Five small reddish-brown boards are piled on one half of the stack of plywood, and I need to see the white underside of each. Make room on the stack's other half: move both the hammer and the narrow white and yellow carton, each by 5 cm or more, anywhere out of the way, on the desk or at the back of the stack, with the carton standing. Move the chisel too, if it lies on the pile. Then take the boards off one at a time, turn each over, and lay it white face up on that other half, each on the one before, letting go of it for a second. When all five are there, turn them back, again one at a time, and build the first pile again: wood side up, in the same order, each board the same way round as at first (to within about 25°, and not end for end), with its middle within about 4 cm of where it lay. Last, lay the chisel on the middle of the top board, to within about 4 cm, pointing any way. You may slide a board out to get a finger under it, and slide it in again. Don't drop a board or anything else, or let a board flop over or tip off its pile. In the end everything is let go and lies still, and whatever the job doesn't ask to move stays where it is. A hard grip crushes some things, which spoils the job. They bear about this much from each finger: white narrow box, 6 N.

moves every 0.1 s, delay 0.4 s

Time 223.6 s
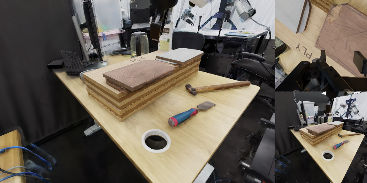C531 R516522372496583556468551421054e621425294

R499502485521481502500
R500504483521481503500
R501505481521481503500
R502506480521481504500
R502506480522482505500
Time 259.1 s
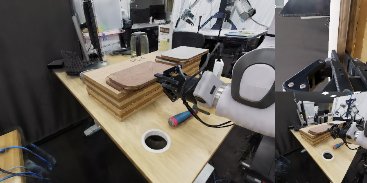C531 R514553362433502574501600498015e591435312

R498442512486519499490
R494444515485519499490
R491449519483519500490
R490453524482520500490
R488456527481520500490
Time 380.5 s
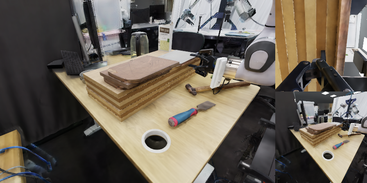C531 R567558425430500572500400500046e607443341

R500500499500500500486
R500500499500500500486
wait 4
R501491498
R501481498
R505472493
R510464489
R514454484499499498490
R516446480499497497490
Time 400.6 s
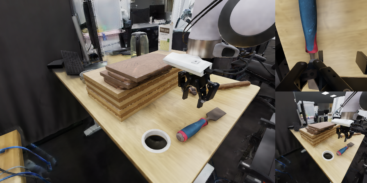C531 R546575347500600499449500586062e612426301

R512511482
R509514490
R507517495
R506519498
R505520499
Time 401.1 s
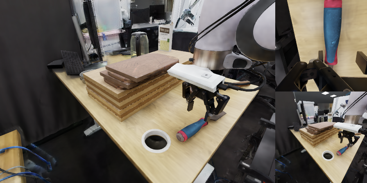C531 R547579334500600498446501584062e612426299

R504517499
R504515499
R503514500
R502513501
R502514501
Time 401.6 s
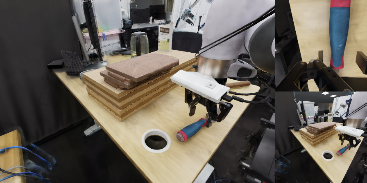C531 R549584333500600501446499584062e610427301

R502513502
R502511502
R501508502
R500506502
R499504502
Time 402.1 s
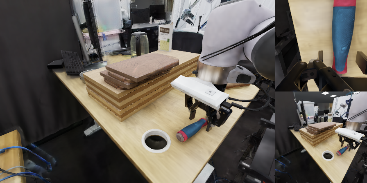C531 R549587332500600501446499584062e607428305

R500504502
R500504502
R500503500
R499502499
hold
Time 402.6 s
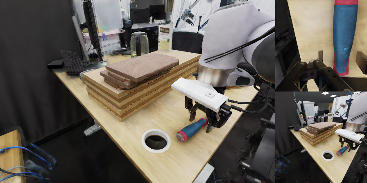C531 R549589332500600501446499584062e606429308

hold
hold
hold
hold
R500499499500500500460
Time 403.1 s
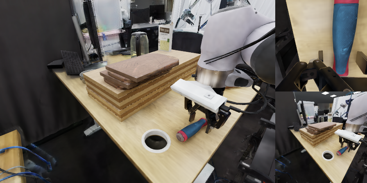C531 R549590333500600500446500584062e605429309

R501499500500500500460
R501499500500500500460
R501499500500500500460
R502499500500500500471
R502499500500500500471
R502499500500500500471
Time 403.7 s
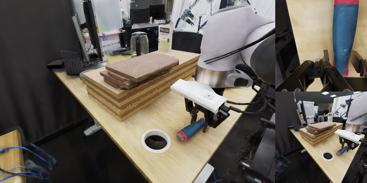C531 R549590332500600500446500584037e605429309

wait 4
R501487500
R501474500
R501458501
R500443506503498500490
R497426511505498500490
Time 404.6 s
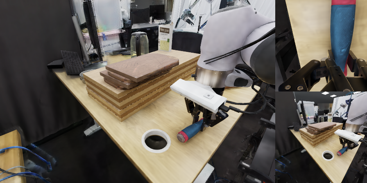C531 R549590332500600500446500584029e606429308

R494415513505498501490
R486409515505498502490
R486429512504498502490
R482430514503498502490
R476433518
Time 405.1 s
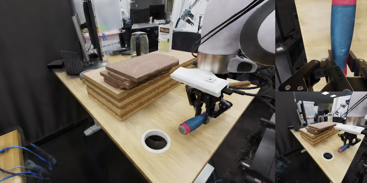C531 R549581331501600496447504585029e612426298

R467429524
R456427533
R465444530
R464447537
R465459539
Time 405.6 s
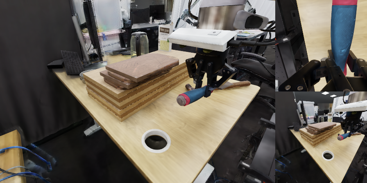C531 R545555335501600500447501585029e628426279

R462465542
R458469544
R465476538
R464480539
R462482541
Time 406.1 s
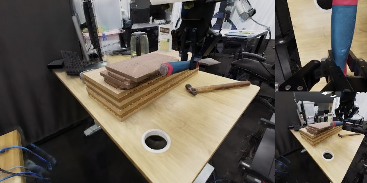C531 R533536342498600500446499584029e627426280

R458481543502502498490
R464483538502502498490
R463488539501502498490
R461492541502502498490
R458495544502502498490
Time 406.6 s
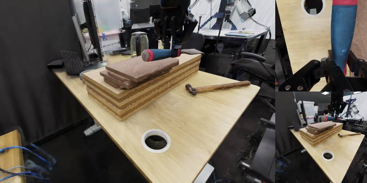C531 R522530351498600499444500583029e619425291

R459503543502502498490
R463509539501502498490
R469513535501502498490
R477508528502502498490
R483507523503502498490
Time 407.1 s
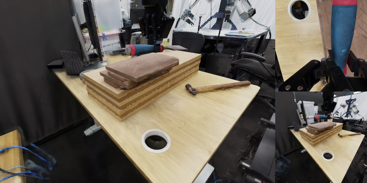C531 R511529359498600499444500583029e611427301

R488505520504502499490
R490505517504502499490
R491504517504502500490
R492503516504502500490
R492503516504502500490
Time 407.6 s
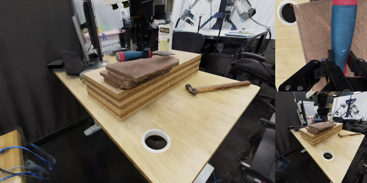C531 R502536366500600496444503583029e602431313

R494504516504502500490
R494506515504502500490
R494509515504502500490
R494508515504502500490
R495506514504501499490
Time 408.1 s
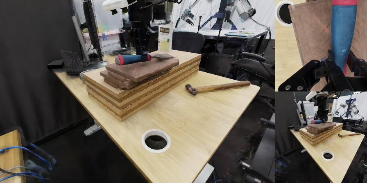C531 R501538366500600497445503583029e601432314

R496504514504501499490
R496502513504501500490
R496501514504502500490
R496501514504502500490
R497500512503501500490
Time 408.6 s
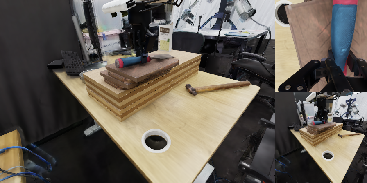C531 R501540367500600497445502583029e600432315

R497499509
R497498507
R497498505
R498498502
R498498500
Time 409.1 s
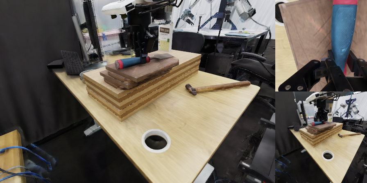C531 R501541368500600500446500584029e600433316

R499498498
R500498497
R501499498
R502499498
R502499499
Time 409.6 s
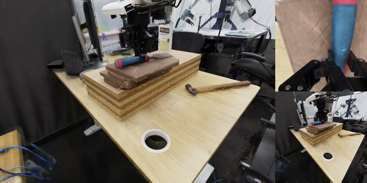C531 R500541371499600500446499584029e600433317

R503499499
R502499499
R502499499
R502499500
R501498500
hold
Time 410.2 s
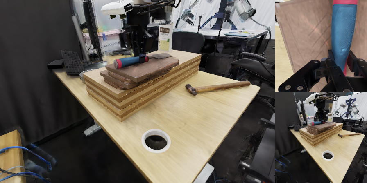C531 R499541370500600500446500584029e599433317

R501499500500500500529
R501499500500500500529
R501499500500500500529
R502500499500500500521
R503505498499500499508
R504508497
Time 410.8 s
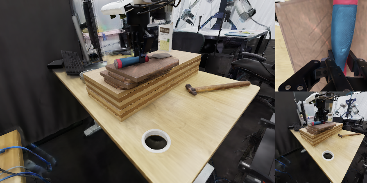C531 R500541370500600500446500584033e599433317

R503509497
R502509498
R501508498
R499506499
R498503501
